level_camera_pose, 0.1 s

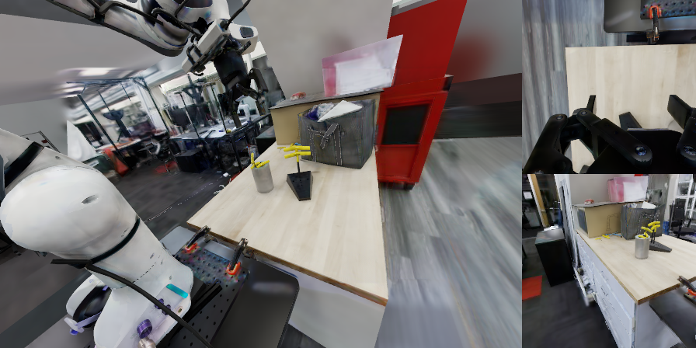R -46 76 444, 14 95 -27, -84 26 48, 88. Camera 503, -11 47 87, 98 22 0
R489519361514595473416526548088

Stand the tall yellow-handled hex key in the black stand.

R488521365514596477414524545088
